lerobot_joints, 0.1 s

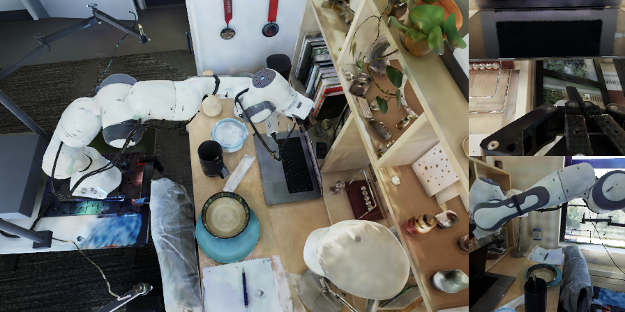R joints -11 38 18 -76 -19 147 10, 864 33 319, 57 1 -82, -3 100 0, 0. Camera 543 -564 1273, 3 46 -89, 100 -7 0
{"j1.pos": -11.1, "j2.pos": 37.7, "j3.pos": 17.9, "j4.pos": -76.1, "j5.pos": -19.2, "j6.pos": 146.5, "j7.pos": 9.9, "grip.pos": 0}

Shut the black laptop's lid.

{"j1.pos": -7.8, "j2.pos": 51.5, "j3.pos": 17.7, "j4.pos": -58.7, "j5.pos": -19.8, "j6.pos": 143.3, "j7.pos": 6.9, "grip.pos": 0}
